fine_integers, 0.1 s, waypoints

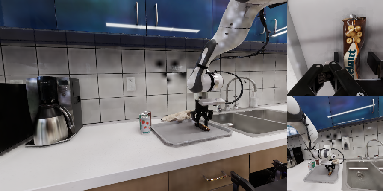R 557 -90 22, 0 -1 -100, 12 99 -1, 53. Camera -58 426 282, 97 -23 -7, -23 -97 -4
55671,-8992,2218,1928,31343,-102,5254

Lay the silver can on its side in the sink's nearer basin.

55517,-7088,8244,1877,30262,-164,5745
